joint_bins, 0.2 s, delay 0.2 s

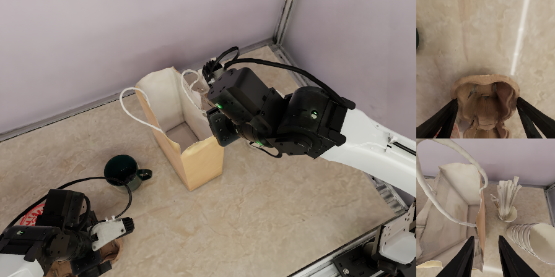R joints 39 106 112 -57 20 24, 407 -145 277, 68 10 -73, 14 -99 -1, 41. L joints -27 107 77 -56 7 60, 304 217 56, -1 -14 -99, -100 -4 1, 95. Camera 153 -1 762, 39 -18 -90, -42 -91 0

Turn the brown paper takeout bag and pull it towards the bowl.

128 127 127 128 128 128 80 128 129 129 127 128 128 226
